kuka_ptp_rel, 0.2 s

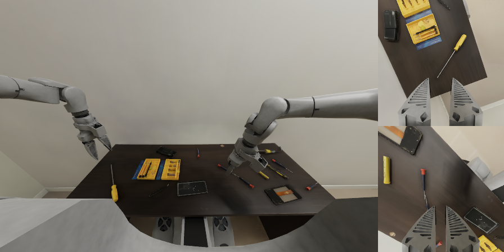R joints 20 -69 -119 -127 -63 59 32, 141 -200 72, 15 11 -98, -67 75 -1, 29. L joints -49 68 157 -75 -12 -25 -68, 213 520 149, 0 0 -100, -93 36 0, 69. Base. Camera -239 23 592, 86 0 -50, 0 -100 0

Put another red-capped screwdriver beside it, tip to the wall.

R: PTP_REL {A1 1.31, A2 -8.31, A3 -0.11, A4 -0.21, A5 -8.57, A6 6.51, A7 -7.85}
R: GRIP(29.9)
L: GRIP(69.3)
